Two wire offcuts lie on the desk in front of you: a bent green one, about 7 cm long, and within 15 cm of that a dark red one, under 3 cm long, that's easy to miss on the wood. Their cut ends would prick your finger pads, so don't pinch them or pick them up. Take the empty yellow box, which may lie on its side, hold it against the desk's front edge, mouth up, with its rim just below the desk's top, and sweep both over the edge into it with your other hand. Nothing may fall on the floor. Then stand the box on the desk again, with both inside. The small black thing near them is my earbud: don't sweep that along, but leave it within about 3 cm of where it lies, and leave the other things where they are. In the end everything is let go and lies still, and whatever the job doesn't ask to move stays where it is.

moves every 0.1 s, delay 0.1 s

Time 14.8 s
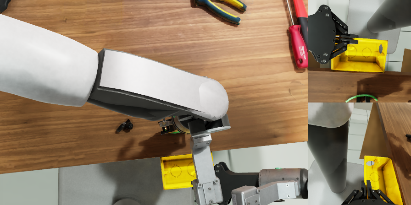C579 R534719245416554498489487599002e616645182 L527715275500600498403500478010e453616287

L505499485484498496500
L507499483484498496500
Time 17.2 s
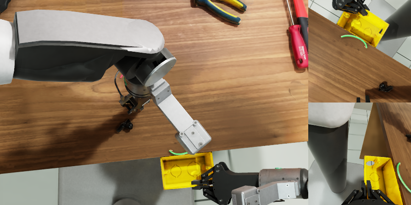C579 R534719245416554498489487599002e616645182 L508708288505600493424499435010e430609284

L479502528508489506500e500490498
L484501522506492505500e501491498
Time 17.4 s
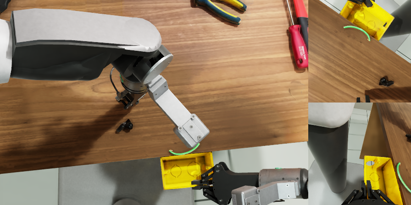C579 R534719245416554498489487599002e616645182 L505708292502600497428499430010e430608284

L485501521505492505500
L484502522505491506500
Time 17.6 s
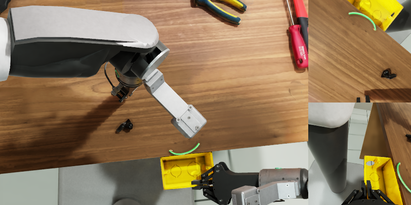C579 R534719245416554498489487599002e616645182 L502708295500600500431499427010e430607284

L484503522505492505500
L491501514503496503500
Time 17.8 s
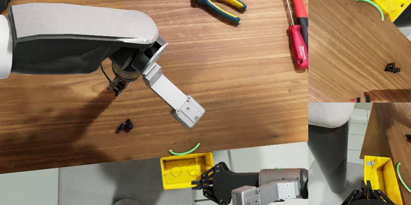C579 R534719245416554498489487599002e616645182 L498709300495600503437499422010e430606284

L492501512503496503500
L491500513503495503500
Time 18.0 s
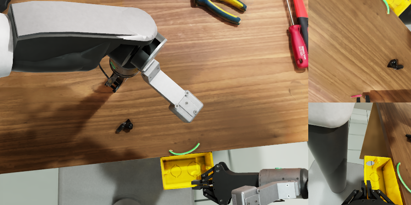C579 R534719245416554498489487599002e616645182 L497709302493600505439499421010e431606284

L491500513503496503500
L493500512503496503500
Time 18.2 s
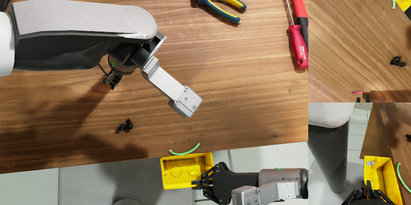C579 R534719245416554498489487599002e616645182 L495710304491599506442499419010e431606284

L494500510503497502500
L494500508502497502500
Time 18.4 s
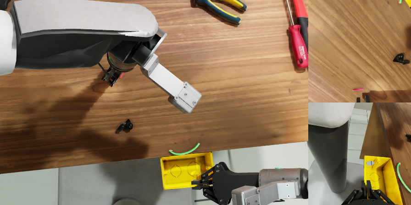C579 R534719245416554498489487599002e616645182 L494710306489599507444499417010e432606284

L494500509502497502500
L494500509502497502500
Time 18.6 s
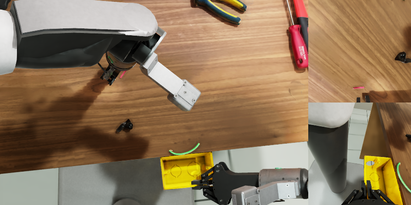C579 R534719245416554498489487599002e616645182 L493710307487599508445500416010e432606284

L495500508502498502500
L497500506
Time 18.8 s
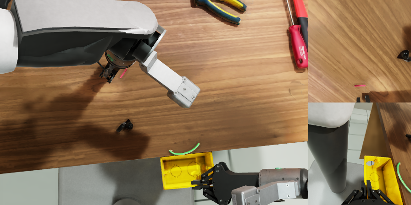C579 R534719245416554498489487599002e616645182 L492710308486599508447500415010e432606284

L498499504
L498499503
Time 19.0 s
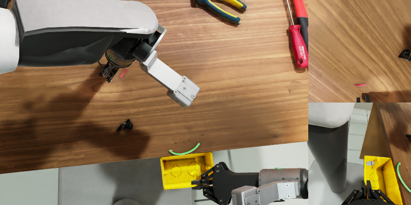C579 R534719245416554498489487599002e616645182 L492710308486599508447500415010e432606284

L498499504
L499499503
L499499503
L499499503
L499499502
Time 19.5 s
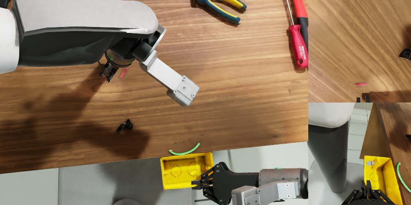C579 R534719245416554498489487599002e616645182 L492710309485599509447500415010e432606284

hold
hold
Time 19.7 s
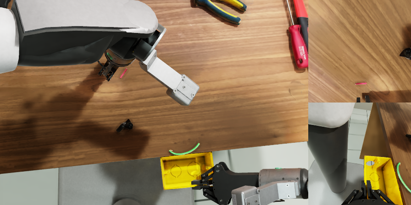C579 R534719245416554498489487599002e616645182 L492710309485598509447500415010e432606284

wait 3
L502505500500501500500
L503508499500502500500
L503508498
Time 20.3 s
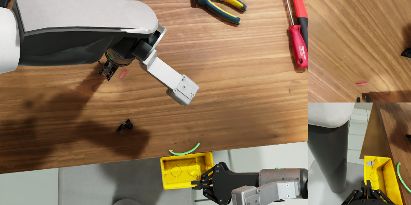C579 R534719245416554498489487599002e616645182 L492711309485598510446500416010e433606284

L502507499
L502507499
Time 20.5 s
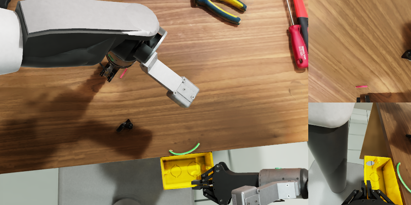C579 R534719245416554498489487599002e616645182 L492712309485598510446500416010e433607284

L502506499
L501505499
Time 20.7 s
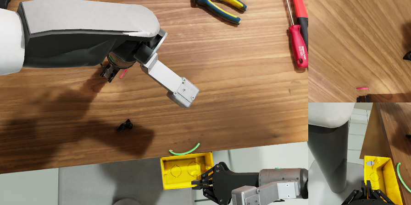C579 R534719245416554498489487599002e616645182 L492713309485598510446500416010e434608285

L501505500
L501505499
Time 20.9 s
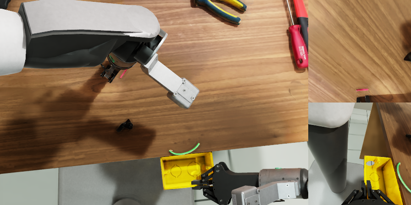C579 R534719245416554498489487599002e616645182 L493714309485598510446500416010e434608285

L501505499
L500503499
